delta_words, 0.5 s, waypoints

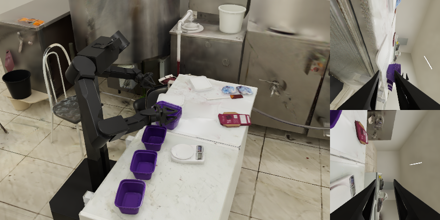R 55 1037 1475, 98 1 19, 1 -100 0, 39. L -81 1187 2032, 80 27 -54, 23 -96 -14, 33. Camera 1240, 0 56 83, 100 0 0

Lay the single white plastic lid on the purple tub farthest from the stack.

R open 1 L right 4 up 9 near 2 tipright 1 open 1
